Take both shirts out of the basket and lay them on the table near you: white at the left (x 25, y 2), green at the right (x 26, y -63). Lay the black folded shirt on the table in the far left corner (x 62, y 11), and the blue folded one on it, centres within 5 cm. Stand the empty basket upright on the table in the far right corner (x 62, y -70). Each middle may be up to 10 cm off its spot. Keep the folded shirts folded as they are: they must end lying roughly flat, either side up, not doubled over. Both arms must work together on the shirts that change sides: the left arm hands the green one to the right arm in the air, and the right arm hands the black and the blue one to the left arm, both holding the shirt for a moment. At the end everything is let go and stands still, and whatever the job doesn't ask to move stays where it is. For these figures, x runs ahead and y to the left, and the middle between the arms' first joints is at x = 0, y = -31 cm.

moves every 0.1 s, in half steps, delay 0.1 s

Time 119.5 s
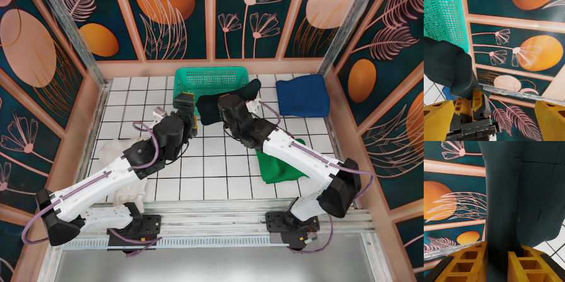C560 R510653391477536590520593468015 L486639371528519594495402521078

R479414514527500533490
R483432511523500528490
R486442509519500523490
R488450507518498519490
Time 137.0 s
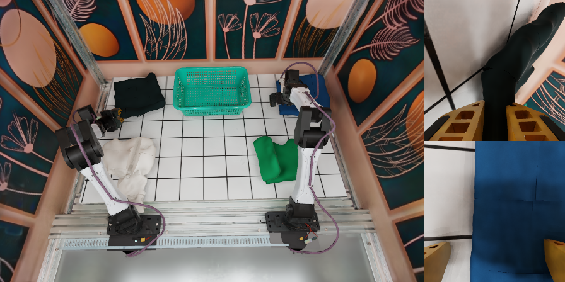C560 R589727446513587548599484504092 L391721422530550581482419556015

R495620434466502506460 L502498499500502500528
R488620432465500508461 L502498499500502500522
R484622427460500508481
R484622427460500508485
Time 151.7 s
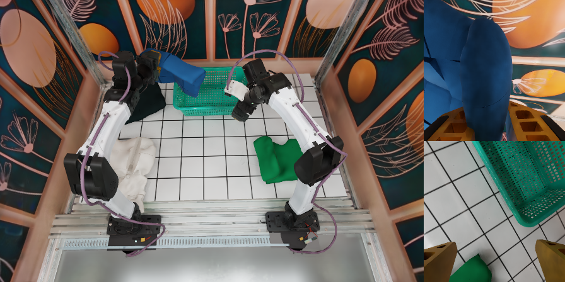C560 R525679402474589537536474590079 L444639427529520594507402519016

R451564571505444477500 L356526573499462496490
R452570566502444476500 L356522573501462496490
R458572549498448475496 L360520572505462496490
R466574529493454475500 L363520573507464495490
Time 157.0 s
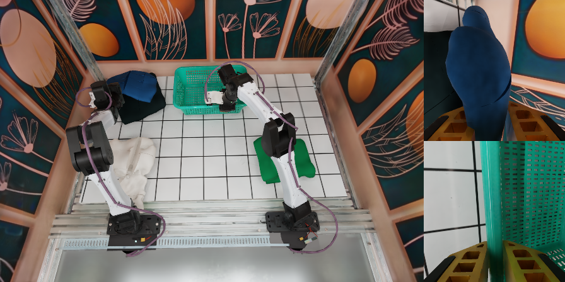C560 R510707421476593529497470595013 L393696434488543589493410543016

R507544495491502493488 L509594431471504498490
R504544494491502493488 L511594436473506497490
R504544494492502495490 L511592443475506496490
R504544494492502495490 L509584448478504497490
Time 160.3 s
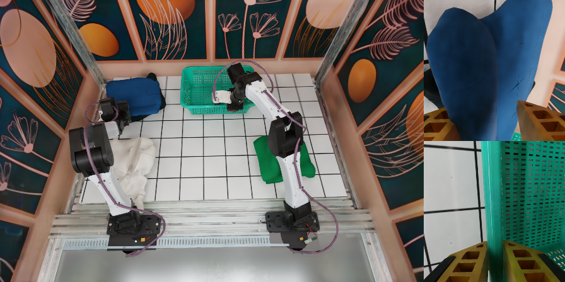C560 R531706421478594526501473596013 L398715422491560580491420559041

R649428506511494507490 L494494477503492501500
R633428499511490507490 L500490458503494503500
R629428492511486507490 L505480437
R630428489511486507490 L505462432507498502500
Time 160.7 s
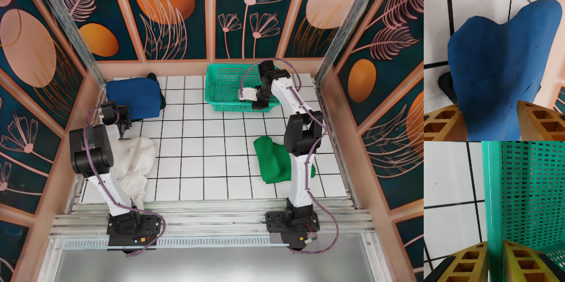C560 R555706424480594526503474597013 L399718414489562577490422561041

R635428485511486507490 L507428442510506503500
R634426484511488507490 L509400454514514503500
R632426484509486507490 L511378464511524502500
R627424486510486505490 L516378460507532502500
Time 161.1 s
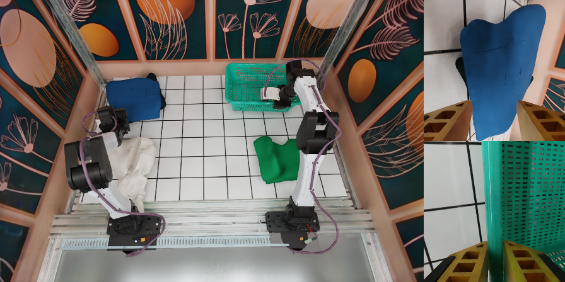C560 R580705423481595525503475597013 L399703407490555583493417555041

R623430492511486507490 L524392461500538500500
R614450499509484507490 L528390466499540498500
R584484497506484511490 L530402472499538498500
R555504493506484511490 L530416472499534498500
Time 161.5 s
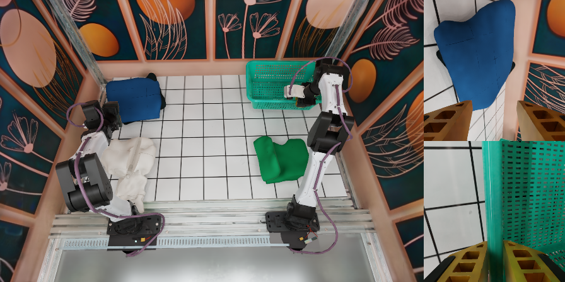C560 R602704424483595526503474597013 L400687404500553585501415553041

R516512490506484511490 L528450477497526499500
R488514496509484512490 L523472481495520498500
R482506498507486508490 L517482488497514499500
R485494495506490506490 L512478491500512500500
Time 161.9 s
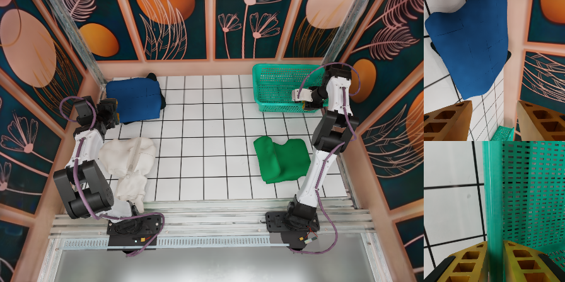C560 R604707424480594527502473596013 L402685402506556583503417556041

R487496492505490507490 L508472497504510501500
R487496492503490508490 L508470497504510501500
R487494492502490506490 L506472498504508501500
R487494492502492506490 L506478498504506501500
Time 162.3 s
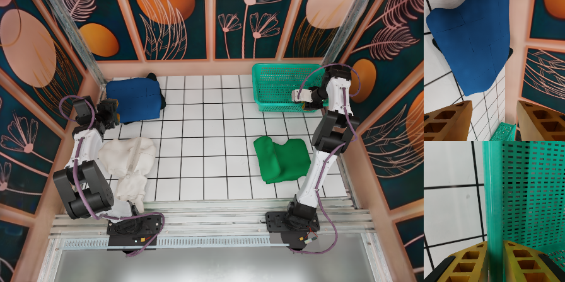C560 R604707424480594528501472596013 L403683401508555583504417555041

R487494492500492506490 L504490499
R487496492500492506490
R487494492500492506490
R487494492502492506490
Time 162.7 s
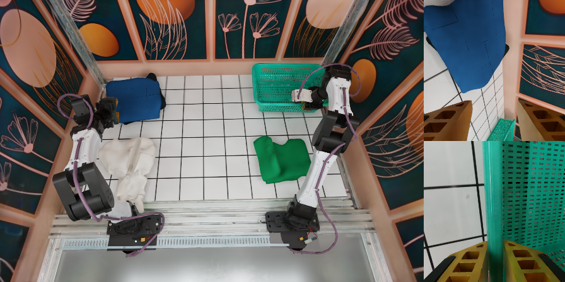C560 R604707424480594528501472596013 L404682401510554583506416554041

R487494492500492506490
R487490492500492506523
R487484492500492506523
R490468489503492508540
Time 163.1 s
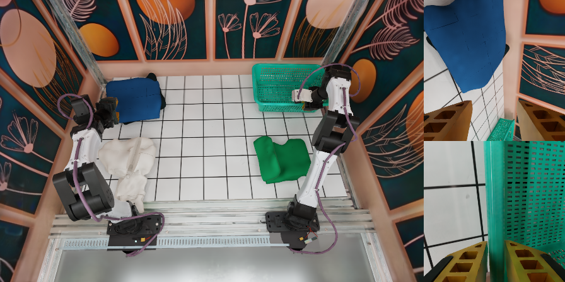C560 R604707424480594528501472596039 L403682401510554583506416554041

R493454486503492509532
R499424479506492511521
R506400468509494514506
R500380453513506512500
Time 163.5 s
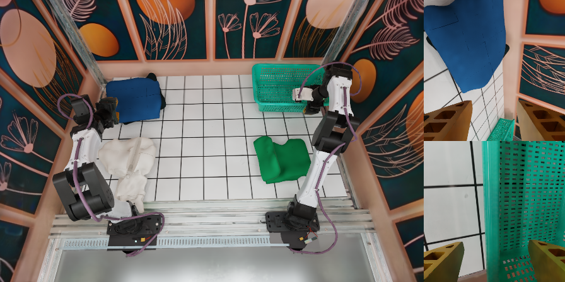C560 R604702425479593530499469595065 L403682401510554583506416554041

R498368437515520512500
R478350427520540503500
R465336432526556497500
R467348444531566491500
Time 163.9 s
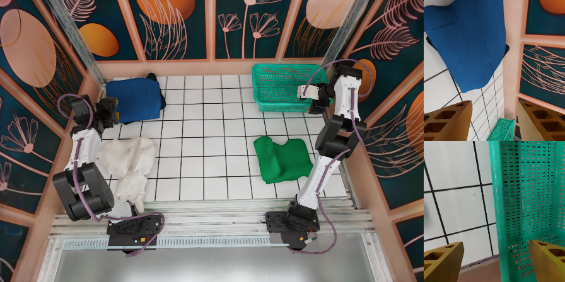C560 R603690414483592535514467593065 L403682401510554583506416554041

R469366462531568487500
R482400473526560489500
R496420476520554491500
R510438481517538494500
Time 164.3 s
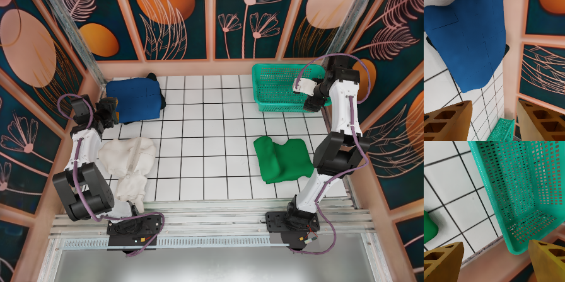C560 R597676410501589546537457582065 L403682401510554583506416554041

R514448484513524495500
R512452487513514495500
R507452489514508497500
R505452490514504497500
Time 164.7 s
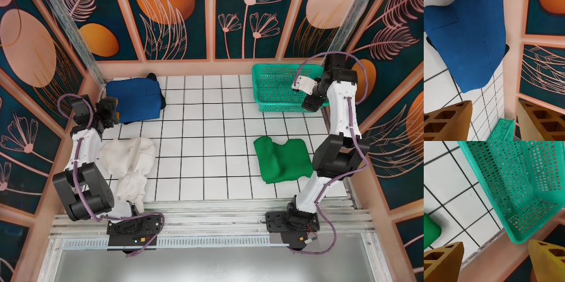C560 R598676409505589546543457579065 L403682401510554583506416554041

R503452490514502497500
R503456490514502497500
R502466493509502497500
R503484497
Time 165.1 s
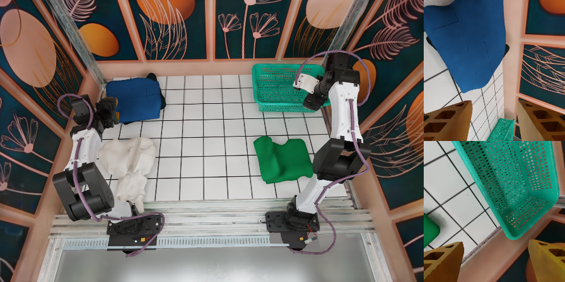C560 R598669408506585552543451576065 L403682401510554583506416554041

hold
R501508504
R501506504
R501506502
R501506502
R501506502
R501506502
R501506502
R501506502
R501506502
R501506502
R501506502
R501504502
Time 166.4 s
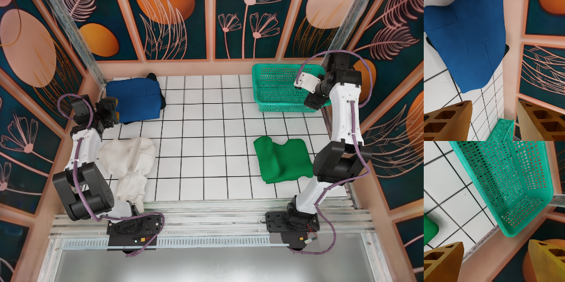C560 R598669408507585552543451576065 L403682401510554583505416554041

hold
hold
hold
hold
